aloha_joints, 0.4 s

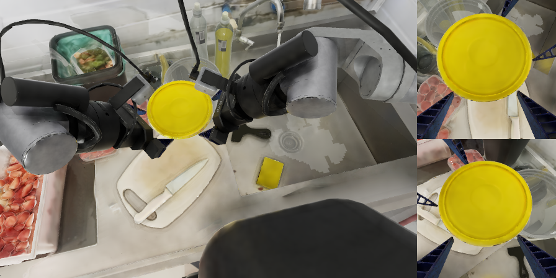R joints 73 -148 -100 -113 -103 49 -81, 418 -25 402, 32 55 -78, 86 -50 0, 103. L joints 77 134 97 -114 112 47 97, 418 102 403, 32 -54 -78, -86 -52 1, 103. Camera 143 36 917, 38 -9 -92, -22 -97 0
[1.339, 2.343, 1.698, -1.993, 1.959, 0.817, 1.702, 1.00, 1.271, -2.589, -1.741, -1.978, -1.789, 0.847, -1.409, 1.00]

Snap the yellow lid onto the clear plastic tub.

[1.337, 2.442, 1.702, -1.888, 1.965, 0.820, 1.726, 1.00, 1.265, -2.601, -1.705, -1.879, -1.870, 0.825, -1.539, 1.00]
